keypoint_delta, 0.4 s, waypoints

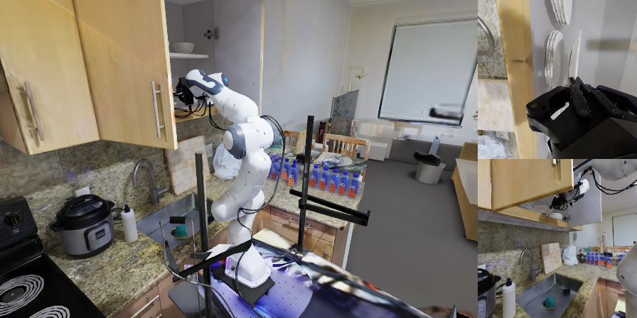R -352 137 1408, -83 26 49, -22 -97 14, 6. Camera 883, 0 34 94, 100 0 0

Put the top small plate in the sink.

R586509458469480441472490434
